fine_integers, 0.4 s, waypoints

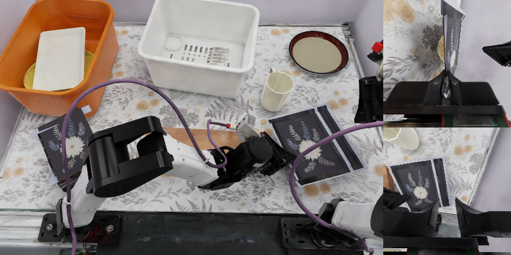R 254 -400 176, 47 8 -88, 17 -99 0, 39. L 185 -237 74, 53 -76 -39, 12 -38 92, 7. Camera -118 8 775, 48 2 -88, 3 -100 -1
25373,-39973,17577,-29930,-2586,-7535,3918,18549,-23656,7440,19394,4855,4693,717

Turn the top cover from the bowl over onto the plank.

25090,-40654,17366,-30662,-1917,-6505,3990,17882,-24368,12958,19359,4806,4677,0
